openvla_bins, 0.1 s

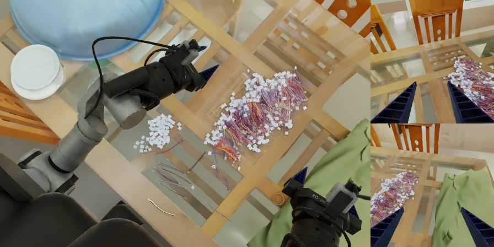R 323 135 755, 46 -56 69, 85 51 -15, 103. L 64 -173 862, 77 -44 45, 55 83 -12, 58. Camera 996, 0 -23 -97

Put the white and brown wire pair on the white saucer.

128 128 128 128 128 128 255 128 140 129 129 121 138 50
